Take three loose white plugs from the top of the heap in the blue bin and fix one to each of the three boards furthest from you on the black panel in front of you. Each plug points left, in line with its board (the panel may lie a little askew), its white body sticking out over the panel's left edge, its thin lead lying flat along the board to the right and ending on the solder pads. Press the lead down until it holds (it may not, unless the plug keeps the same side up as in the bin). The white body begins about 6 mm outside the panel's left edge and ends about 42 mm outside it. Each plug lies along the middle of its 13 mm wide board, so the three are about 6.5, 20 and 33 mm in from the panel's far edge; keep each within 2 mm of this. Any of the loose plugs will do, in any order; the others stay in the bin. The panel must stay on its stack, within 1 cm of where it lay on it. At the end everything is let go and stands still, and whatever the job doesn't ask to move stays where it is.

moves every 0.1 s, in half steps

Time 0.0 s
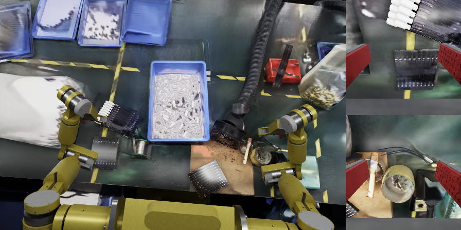C571 R621787323502600502600498493085e629759277 L407788337500600501600500491085e391759294

R494488500500502500500
R486474503500504500500
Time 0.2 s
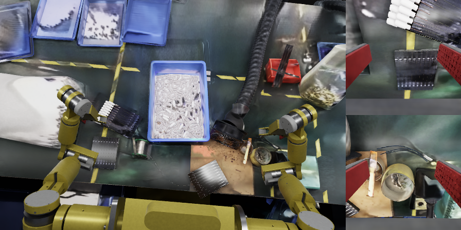C571 R621786322502600502600498491085e628758278 L407788337500600501600500491084e391759294

R470446508500510500500
R457424509498516502500e464448555
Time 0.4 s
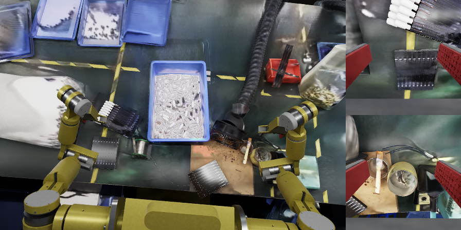C571 R618780323502600500599498485085e624754283 L407788337500600501600500491084e391759294

R425420519498528504500e462436561
R401426525498538502500
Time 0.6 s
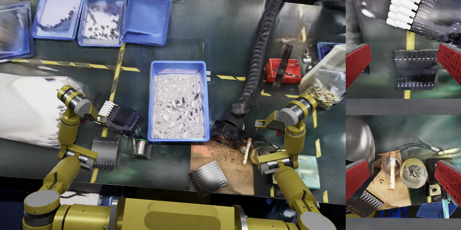C571 R609772325501600499595499470085e620748289 L407788337500600501600500491084e391759294

R382454530496542502500
R368480535496544504500
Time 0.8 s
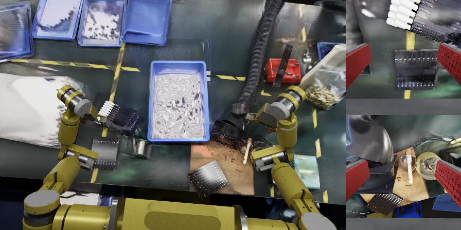C571 R597768328499600497589499453085e612743293 L407788337500600501600500491084e391759294

R358492534496546506500e421470521
R358494534496548506500e435466516
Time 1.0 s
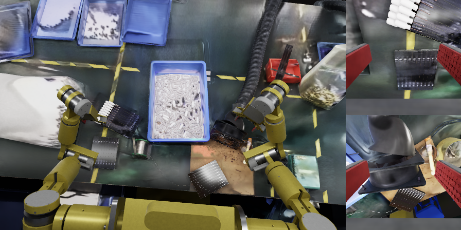C571 R582768332496600495577500437085e603740295 L407788337500600501600500491084e391759294

R364496533496548504500
R364496533496546504500
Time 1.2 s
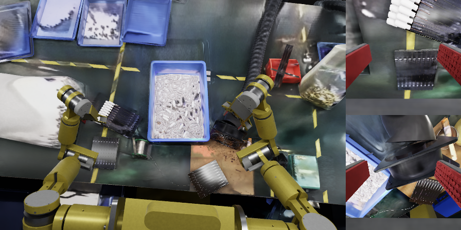C571 R568768336494600495563500423085e595737296 L407788337500600501600500491084e391759294

R360500534496548504500
R360502534496548506500e446454508
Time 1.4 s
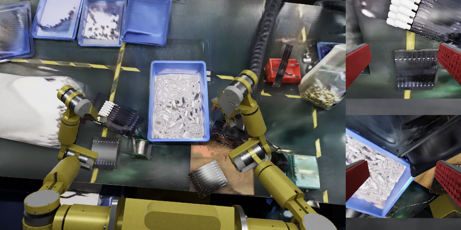C571 R557769339492600494551499414085e588734296 L407788337500600501600500491084e391759294

R364520533496546506500e483454515
R376536535498546504500
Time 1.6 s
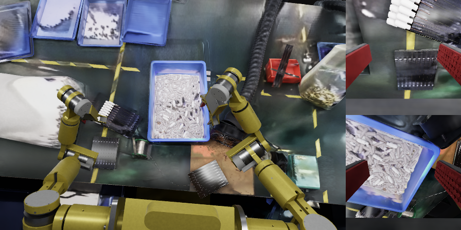C571 R538772344487599495528499404085e585728298 L407788337500600501600500491084e391759294

R388558532498544504500
R394572529498542504500e493466511
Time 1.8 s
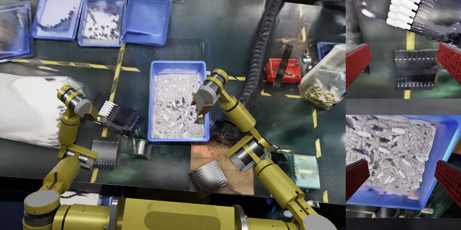C571 R529777347485599497515499401085e584726299 L407788337500600501600500491084e391759294

R421570523500534502500
R443564522502524500500
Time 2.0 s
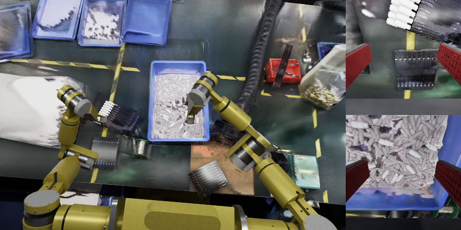C571 R520785350483599499501499400085e583723300 L407788337500600501600500491084e391759294

R459544511500514500500e492476505
R478522507502508500500
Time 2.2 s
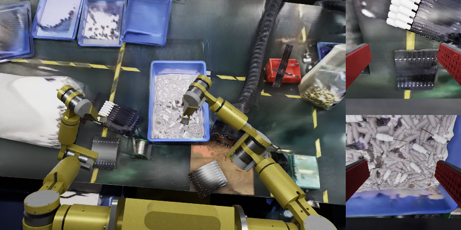C571 R515791351483598500493498400085e582721300 L407788337500600501600500491084e391759294

R488508503
R494498500
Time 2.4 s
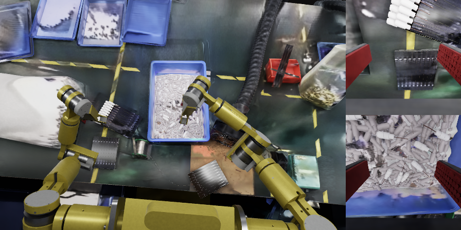C571 R514792352482598500492499400085e582721300 L407788337500600501600500491084e391759294

R496496500
R496496498
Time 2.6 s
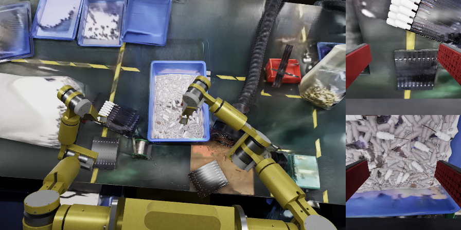C571 R514792352483598500491499400085e582721300 L407788337500600501600500491084e391759294

R496498498
R496498498
R496498500
hold
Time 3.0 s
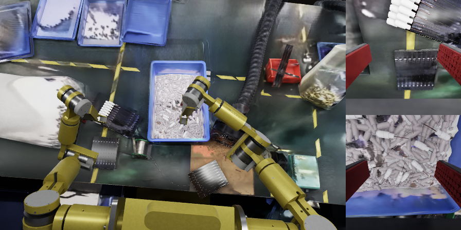C571 R514792352483598501492499400085e582721300 L407788337500600501600500491084e391759294

hold
hold
R500486500
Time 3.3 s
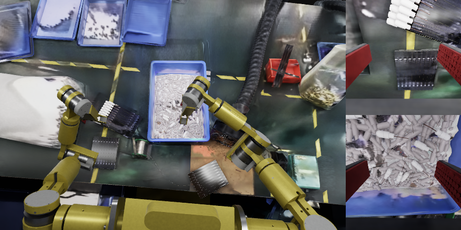C571 R514792352483598501492499400085e582720300 L407788337500600501600500491084e391759294

R500472498
R500464496500512500488
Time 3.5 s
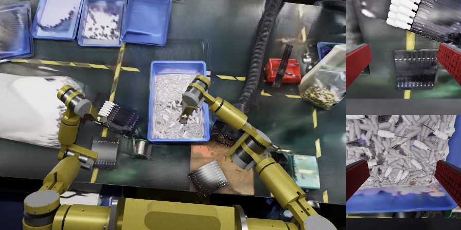C571 R513789351483599501490499400083e582719300 L407788337500600501600500491084e391759294

R500460494498524502488
R500474494498542502482e518500505
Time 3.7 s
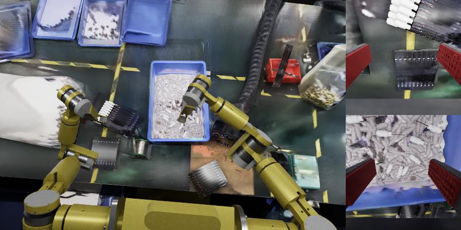C571 R513784350482598502477498403069e583719301 L407788337500600501600500491084e391759294

R501490492498556502492e522514502
R501494488498566502484
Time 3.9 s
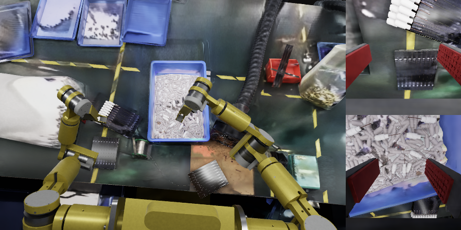C571 R513783350482598506455497411061e585720301 L407788337500600501600500491084e391759294

R499496486498574504489
R499496486498574504482
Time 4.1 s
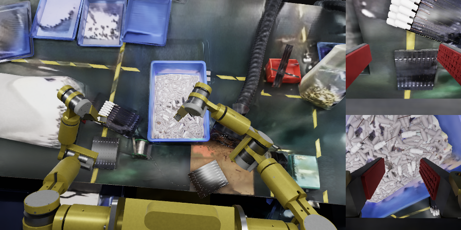C571 R513782348483598510430496428048e585724300 L407788337500600501600500491084e391759294

R501498486498574504491
R501498486498574504490
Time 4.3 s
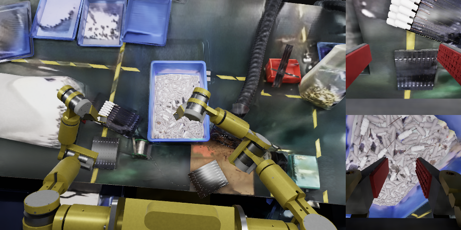C571 R514782347486598514412494452039e584727299 L407788337500600501600500491084e391759294

R499500482498574504500
R497500482500574504500
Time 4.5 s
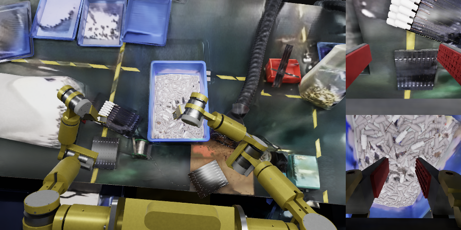C571 R514782345489598517402493480038e582730297 L407788337500600501600500491084e391759294

R497500484502574504500e490496499
R501500486502570504500
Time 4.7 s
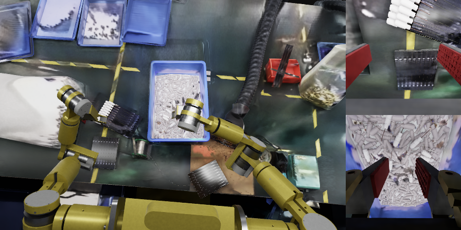C571 R514782344493598521401491509038e581729297 L407788337500600501600500491084e391759294

R503500486502568502500
R499518488500552502500
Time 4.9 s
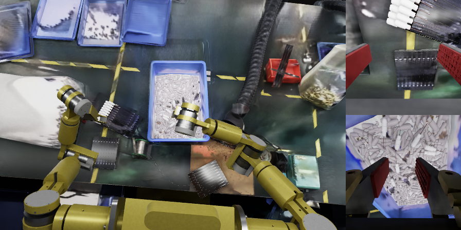C571 R514783342498598522406491533038e580728297 L407788337500600501600500491084e391759294

R502534494502538500500
R502562496500526500500
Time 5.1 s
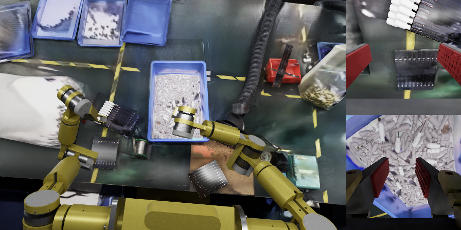C571 R514787341500597523411490545038e580729297 L407788337500600501600500491084e391759294

R502584496500514500500
R502572496500508500500e496556474
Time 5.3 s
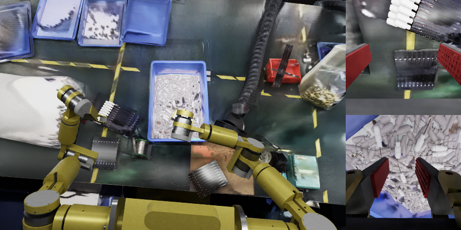C571 R514796341501597523413490548038e580733295 L407788337500600501600500491084e391759294

R500554498e492548476
R498532496
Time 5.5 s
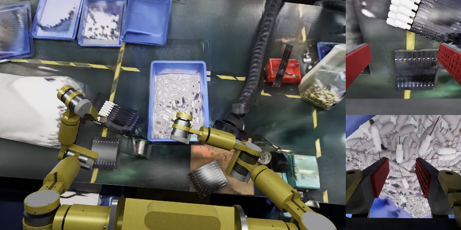C571 R514801341502597523413490549038e579737293 L407788337500600501600500491084e391759294

R500516498
R500506500
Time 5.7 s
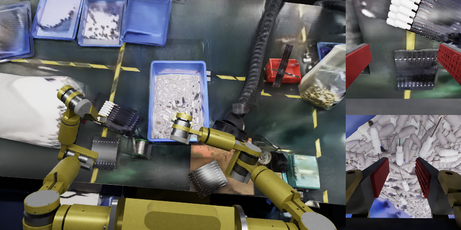C571 R514802341502597523414490549038e579738293 L407788337500600501600500491084e391759294

hold
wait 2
R502512502500500500489
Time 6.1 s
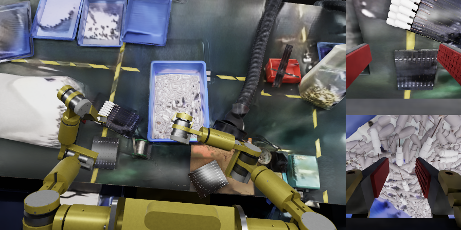C571 R514802341502597523414490549038e579738293 L407788337500600501600500491084e391759294

R504524502500500500489
R504530502500500500491
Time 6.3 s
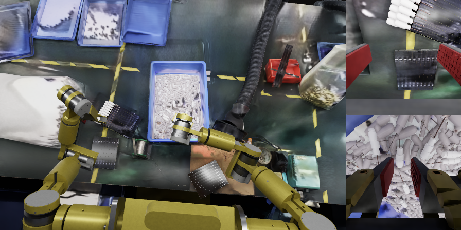C571 R514804341501597523414490549024e580739292 L407788337500600501600500491084e391759294

R502534500e492536476
R502524500e490532477
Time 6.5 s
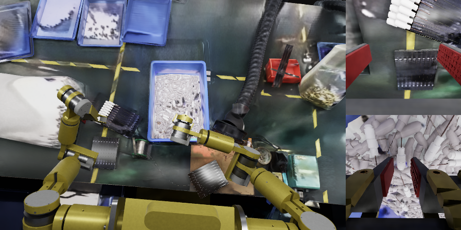C571 R515809341502597523413490549024e579743290 L407788337500600501600500491084e391759294

R498516496
R500508498500500500493
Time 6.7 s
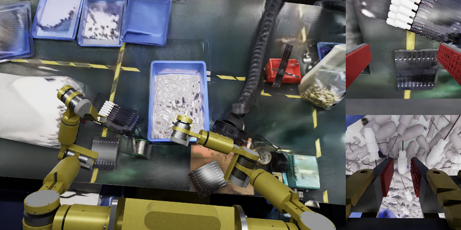C571 R515810341502597523413490549024e579744289 L407788337500600501600500491084e391759294

R500502500500500500493
R500500500500500500487
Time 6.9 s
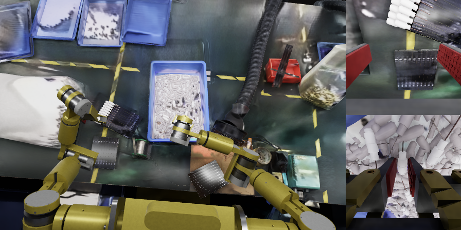C571 R515810341502597523413490549015e579744289 L407788337500600501600500491084e391759294

R500502500500500500493
hold
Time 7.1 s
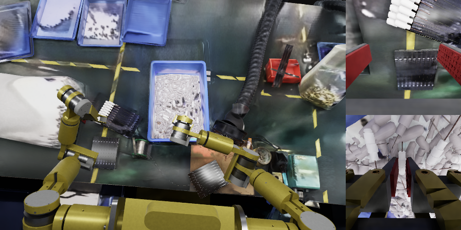C571 R515810341502597523413490549010e579744289 L407788337500600501600500491084e391759294

hold
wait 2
R500486500
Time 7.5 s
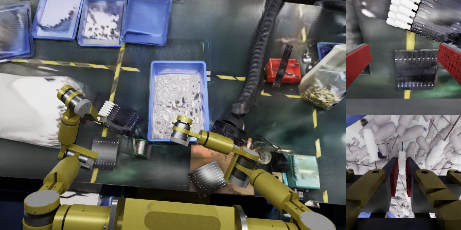C571 R515810341502597523413490549010e579744289 L407788337500600501600500491084e391759294

R500474502
R498442506
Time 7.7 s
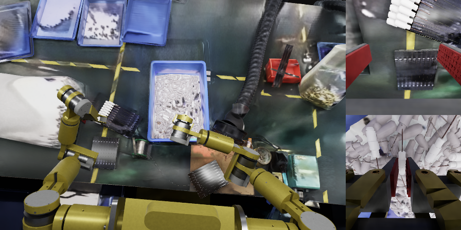C571 R515806341502597523413490549010e579742291 L407788337500600501600500491084e391759294

R499416508
R496406504502492500500
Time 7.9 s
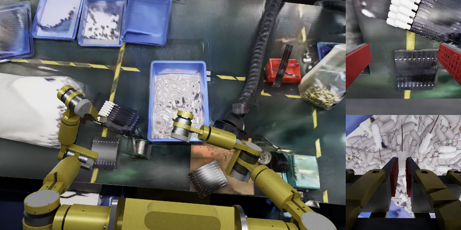C571 R515797342501597523413490548010e579735294 L407788337500600501600500491084e391759294

R494404496502486500500
R491434479502468500500
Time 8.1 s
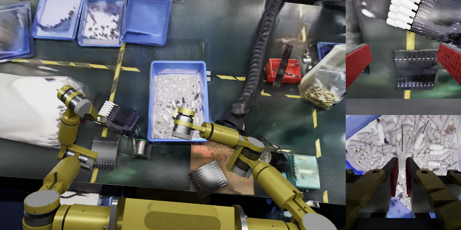C571 R513787340499597523409489540010e580730297 L407788337500600501600500491084e391759294

R487462463504452498500
R488488443504440496500
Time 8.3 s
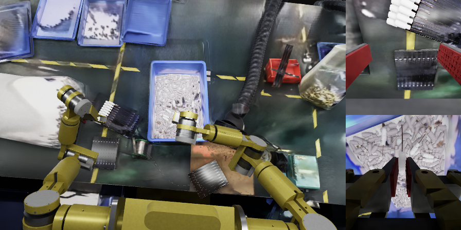C571 R512784335495597524403490521010e582730297 L407788337500600501600500491084e391759294

R483498429502428498500e517542489
R491504426502424498500e517556481
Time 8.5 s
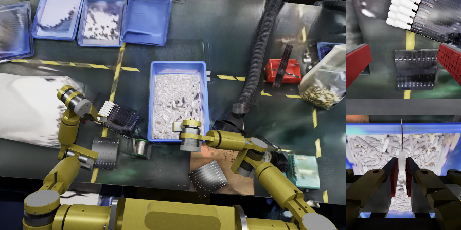C571 R510784327490597523401491491010e584734296 L407788337500600501600500491084e391759294

R493508424504424500500
R499510428504424500500
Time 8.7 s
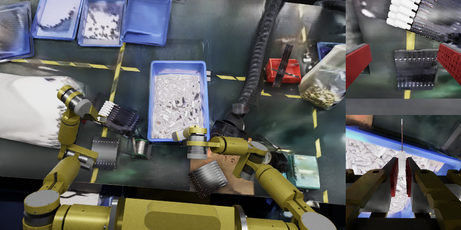C571 R510784320483596520408492462010e586740294 L407788337500600501600500491084e391759294

R505512427504424500500
R511514427504424502500
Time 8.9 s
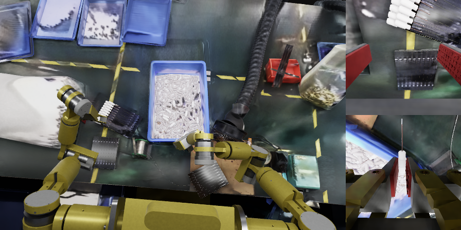C571 R510785312478596516423493437010e589746291 L407788337500600501600500491084e391759294

R513514427504424502500
R515514429504426502500
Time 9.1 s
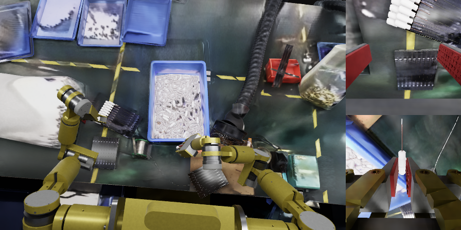C571 R512787304473596511445494417010e592751289 L407788337500600501600500491084e391759294

R513514431504426502500
R513514429504424502500
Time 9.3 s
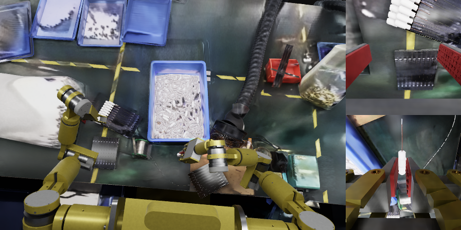C571 R513788297470595505472496404010e595754287 L407788337500600501600500491084e391759294

R513512431504424502500
R515516431504426502500
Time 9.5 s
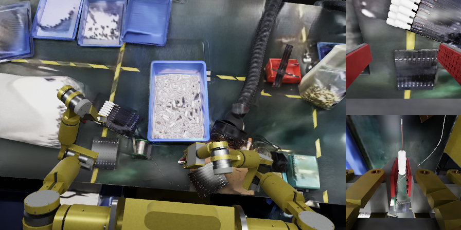C571 R515789289469595497502498400010e597756285 L407788337500600501600500491084e391759294

R513516433504430502500
R508532443502442500500
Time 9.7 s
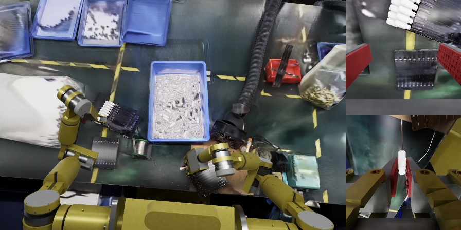C571 R516792282471595491527499404010e596759282 L407788337500600501600500491084e391759294

R503548454500452502500
R500550472498474502500
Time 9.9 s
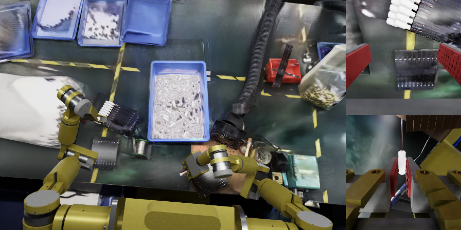C571 R516797278472595487542500409010e595764278 L407788337500600501600500491084e391759294

R499548490498494500500
R500530496
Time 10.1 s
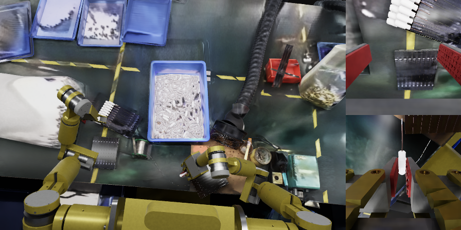C571 R517801277472595486543499410010e595767274 L407788337500600501600500491084e391759294

R500516496
R500506500e491510485
